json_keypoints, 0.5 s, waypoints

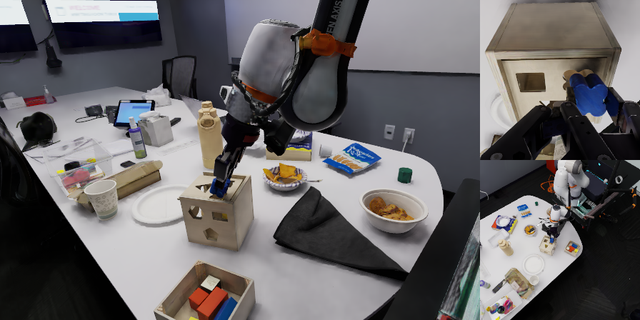R 512 218 180, 34 19 -92, -44 90 2, 36. Camera 68 550 483, 68 -60 -42, -68 -73 -8
{"arm": {"points": [471.0, 195.9, 290.2, 524.5, 193.5, 179.3, 500.2, 243.5, 180.4]}}

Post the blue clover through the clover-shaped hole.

{"arm": {"points": [478.3, 194.0, 292.3, 527.0, 208.3, 183.0, 517.4, 226.8, 183.2]}}
